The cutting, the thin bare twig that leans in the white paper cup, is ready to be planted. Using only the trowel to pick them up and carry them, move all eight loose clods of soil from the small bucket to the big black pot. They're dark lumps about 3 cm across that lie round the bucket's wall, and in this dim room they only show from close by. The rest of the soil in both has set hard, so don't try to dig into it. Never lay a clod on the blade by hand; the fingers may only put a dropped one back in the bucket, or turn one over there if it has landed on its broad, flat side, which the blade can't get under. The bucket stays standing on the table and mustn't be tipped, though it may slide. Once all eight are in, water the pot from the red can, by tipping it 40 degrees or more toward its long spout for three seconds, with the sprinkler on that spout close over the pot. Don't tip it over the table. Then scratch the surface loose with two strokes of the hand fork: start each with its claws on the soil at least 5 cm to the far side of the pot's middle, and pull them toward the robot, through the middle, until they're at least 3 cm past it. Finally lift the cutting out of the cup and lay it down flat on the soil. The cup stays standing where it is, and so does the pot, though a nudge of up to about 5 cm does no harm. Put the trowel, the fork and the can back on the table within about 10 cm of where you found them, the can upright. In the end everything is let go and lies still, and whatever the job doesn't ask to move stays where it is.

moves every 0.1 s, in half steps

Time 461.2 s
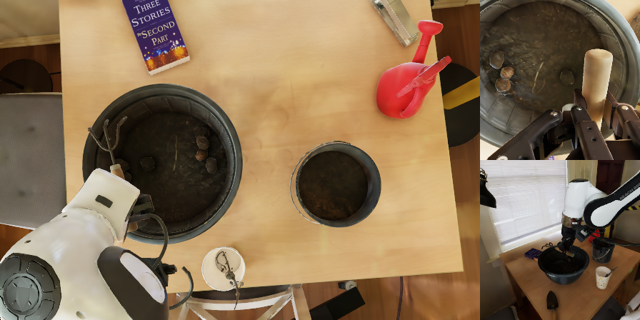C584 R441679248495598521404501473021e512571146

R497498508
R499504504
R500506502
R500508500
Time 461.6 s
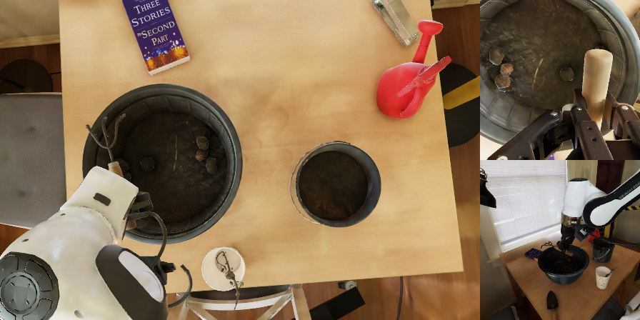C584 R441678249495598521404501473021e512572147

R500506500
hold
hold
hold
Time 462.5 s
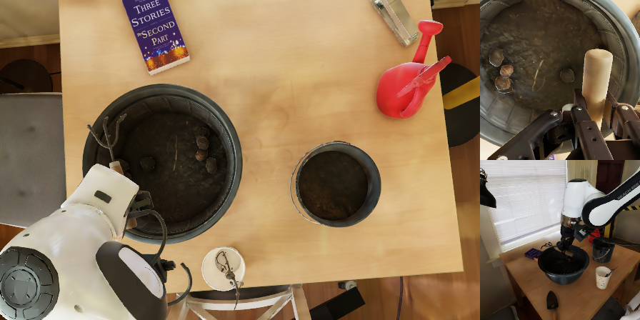C584 R441679249495598520404501473021e512572148

R527508498490500498490
R557518501480500497490
R580526504472498496490
R579540510466498495490
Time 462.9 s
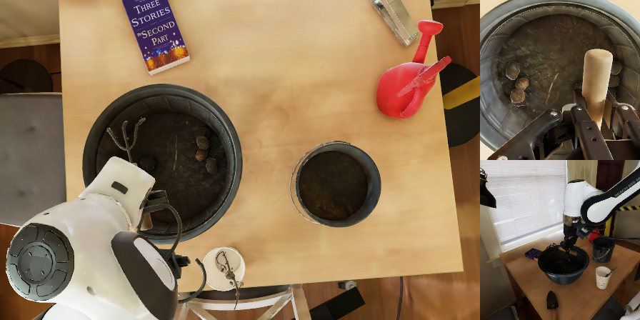C584 R450681249500599511404503473021e513573149

R566552516462498496490
R533570521460500496490
R504586527458500498490
R486592526464500501490
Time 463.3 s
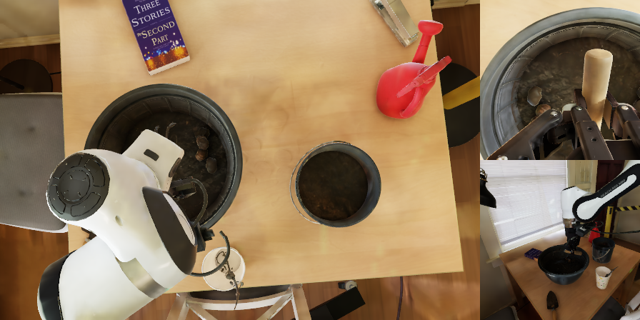C584 R459690250506600493404504474021e514579159

R478594525471498502490
R479580519478498501490
R484564514482498501490
R488542510484498500490
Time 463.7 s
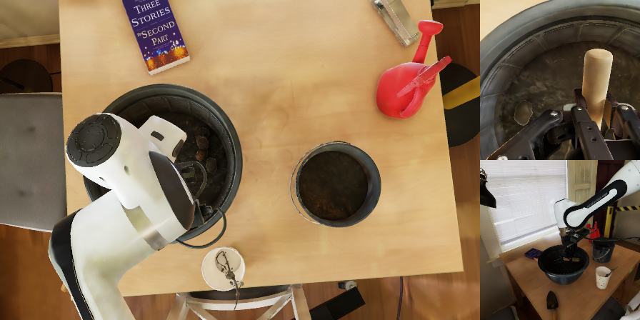C584 R457702252507598481404501474021e512589170

R493526509484498498490
R496508497484498498490
R500498488482498497490
R502490472480498497490
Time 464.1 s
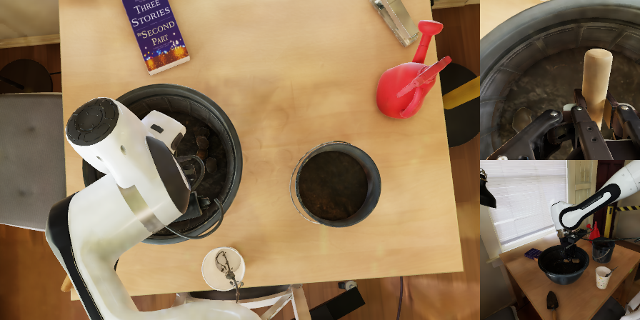C584 R458704251510596473404502474021e510593173

R506486460476498498490
R505484454474498498490
R504482450472500500490
R502480450468500499490
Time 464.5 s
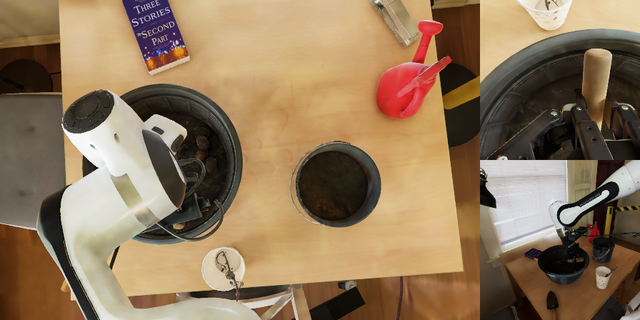C584 R461700244514591462404504473021e509595174

R500476447464500499490
R498474449462500498490
R495474451462502498490
R495474453460502498490
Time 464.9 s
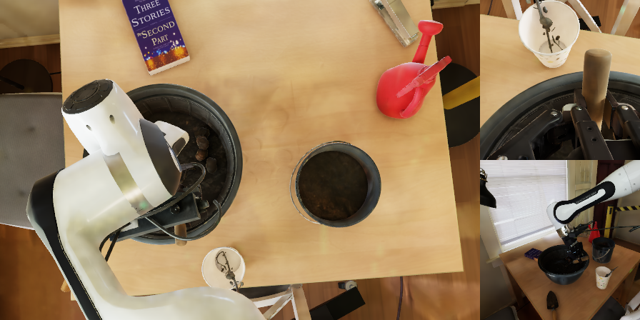C584 R463695236519582446404504472021e508598176

R495476453458502498490
R492480462467502501490
R488484474479502505490
R485480490502502510490
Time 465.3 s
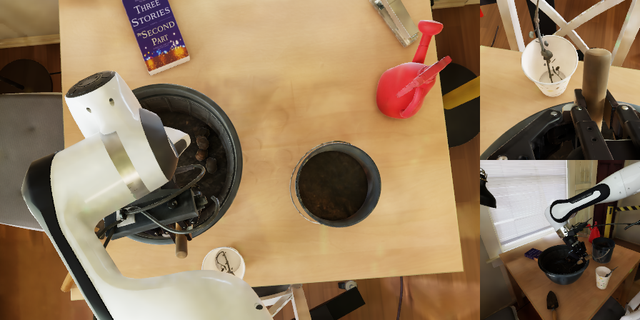C584 R464692231522573436404504472021e507602179

R484470500522502515490
R479474519536502518490
R479476529541500520490
R480498550542500518490
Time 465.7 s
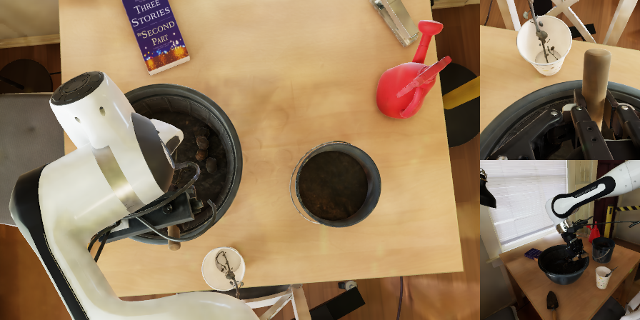C584 R461689237517584448404502473021e508597175

R479522570542500518490
R480542578536498516490
R482554580532498513490
R487562561523498510490
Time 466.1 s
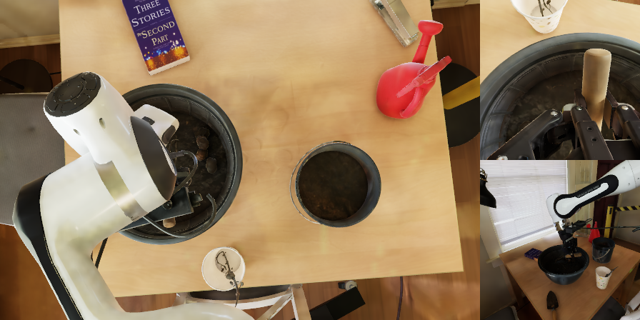C584 R457692248511592463404501474021e509595174

R489570547513498506490
R494568527503498505490
R493562519498498502490
R491548517494498501490
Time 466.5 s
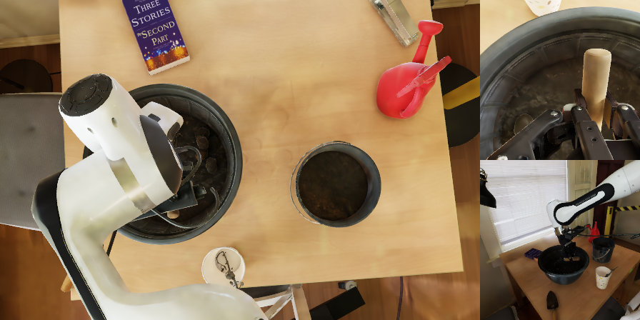C584 R457701251511593464403502474021e508599177

R492536515490498500490
R496518501486498500490
R500506488484496500490
R504498474480498497490e483524507
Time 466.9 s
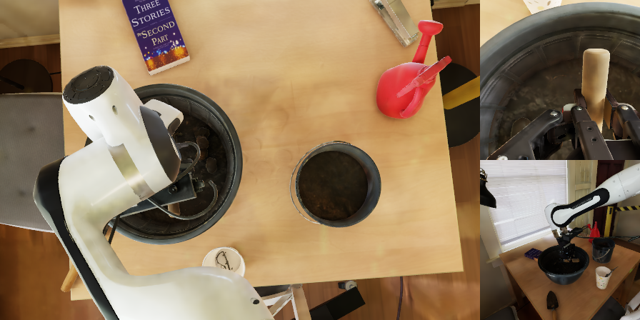C584 R458703250513590459404502474021e506604180

R506492462478498497490
R505486456474498498490
R503484452472500500490
R503480452468500499490
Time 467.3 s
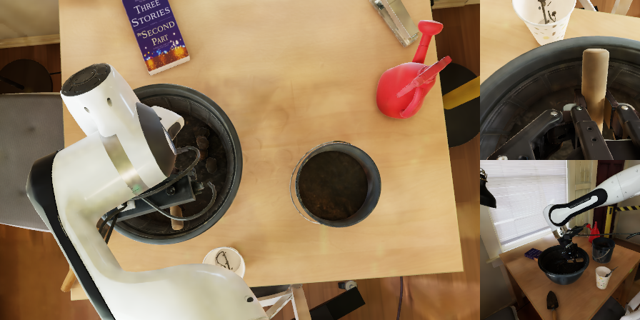C584 R460700243518584448404504473021e504606180

R503478452466500499490
R501476454464502499490
R499476453462502498490
R499476455460502498490
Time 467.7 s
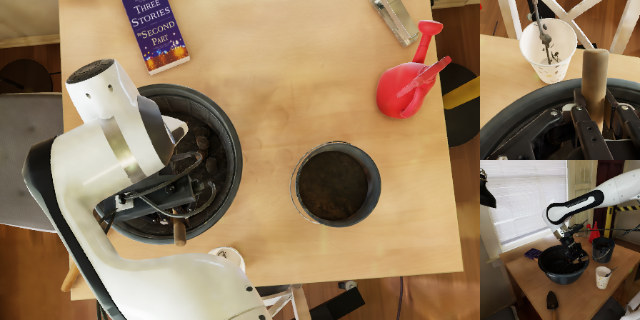C584 R463695235522572434404504472021e503612182

R499478455460502496490
R493484467470502499490
R489488476481504503490
R485480490505504509490
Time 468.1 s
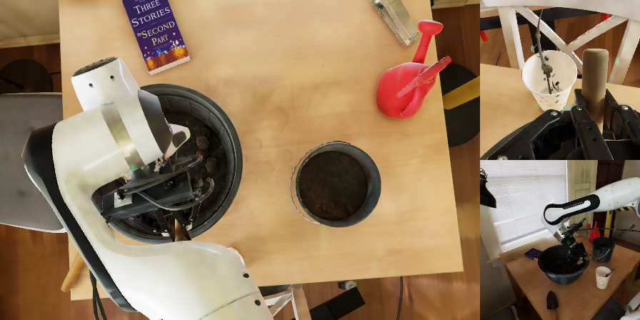C584 R464692230525561425404503471021e501618184

R486470496524504514490
R488464496530504515490
R496460487528502514490
R503468478519502511490
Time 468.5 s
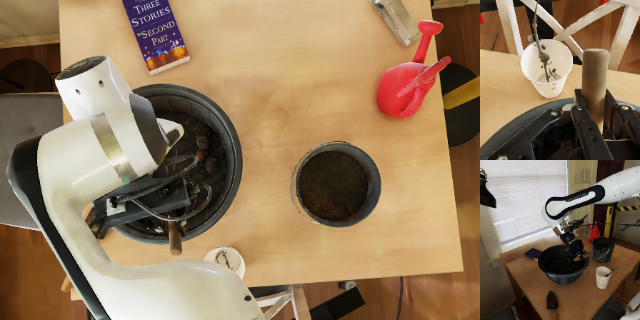C584 R462687233522571434404503471021e503608181

R504486474509502509490
R502502474503502509490
R499512478501504508490
R497514481501504508490
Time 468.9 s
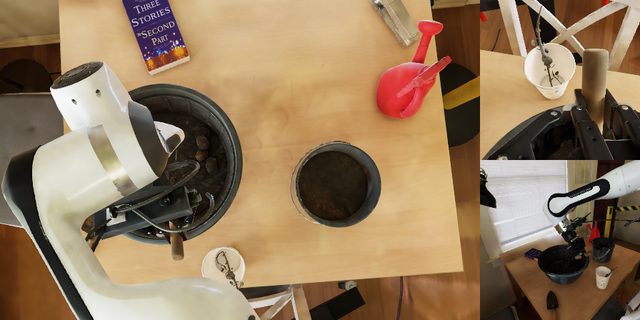C584 R463686231522573435404503472021e505602178

R494510485501504508490
R496504485501502506490
R498502486
R500506486
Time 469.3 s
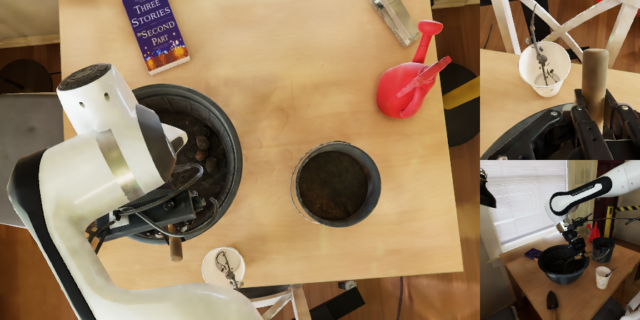C584 R463685231518575436404501473021e506600177

R500508488
R499510494
R500506498
R500502502
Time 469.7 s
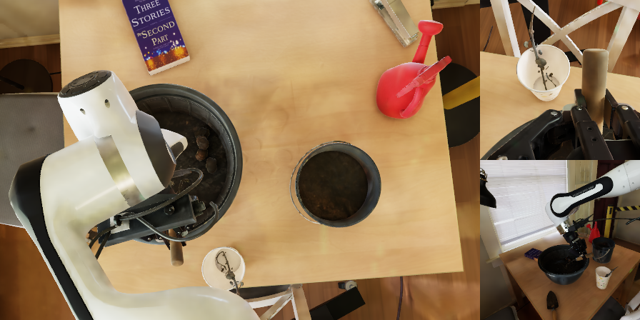C584 R463686229519574436404501473021e507599176

R499500506
R499500506
R499500506
R499500506
R499500506
R499500506
R499500506
R499500504
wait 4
R500496498506500503490
R501490496516500504490
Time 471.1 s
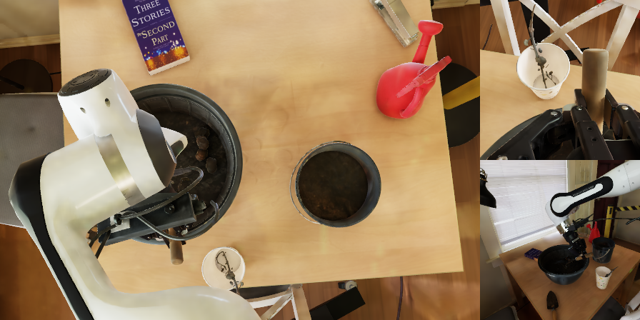C584 R462686230518575437404500473021e507597175

R504470488539500512490
R510448471558500515490
R526424460570496519490
R545410446574494517490
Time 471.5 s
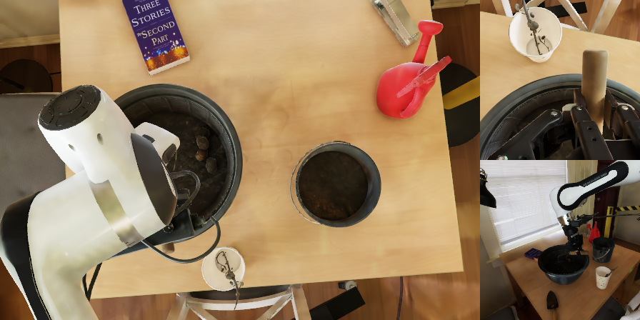C584 R458679237508592461404497473021e511584164

R575422449561488513490
R598450454547482509490
R616470497531472509490
R619468544521464509490
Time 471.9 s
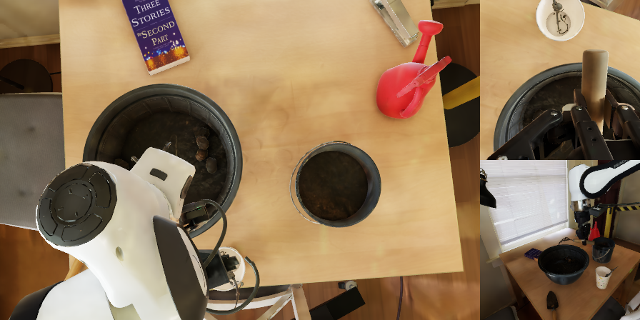C584 R469668237505599485408499462021e517569143

R623464583513458510490
R619464607509454509490
R615474623507452507490
R609484634507450507490
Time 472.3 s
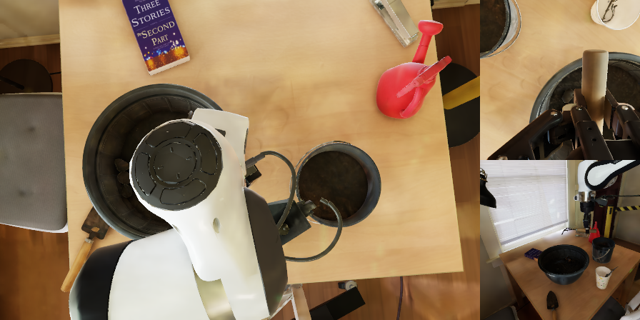C584 R488662252502600492419497442021e521570145

R606506640503448505490
R606520642504448503490
R606536642502448502490
R606548640502448502490
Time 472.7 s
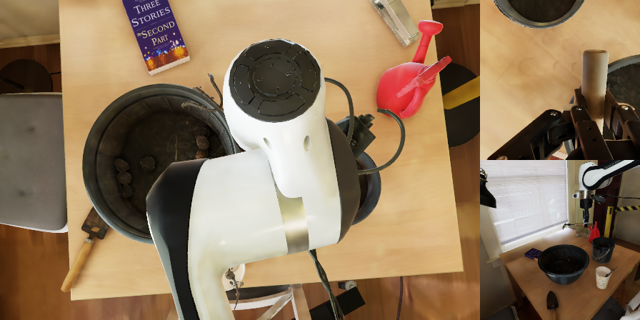C584 R505664272501600496436498423021e526577158

R603560637502450502490
R601572635502450500490
R595584632502452500490
R592592629502454500490
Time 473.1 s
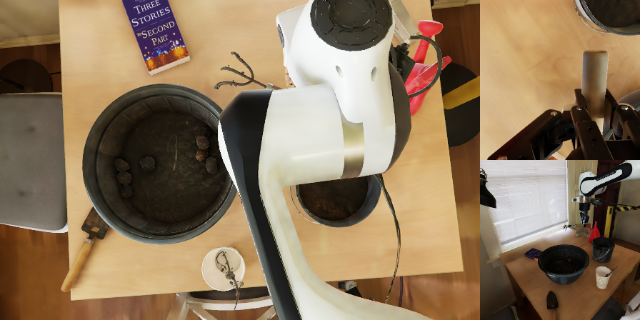C584 R521675290501600499457499410021e531590172

R582606616500460500490
R573616604500464500490
R552634581500474500490
R537648562500480500490
